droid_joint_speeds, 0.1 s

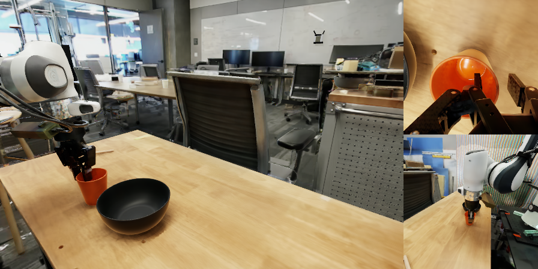R joints 7 14 15 -141 -24 152 27, 442 166 70, 4 -14 -99, -26 96 -14, 34. Camera 229 -445 389, 72 60 -33, 64 -77 0

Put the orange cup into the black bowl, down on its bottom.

[0.00, 0.00, 0.00, 0.00, 0.00, 0.00, 0.00, 0.60]
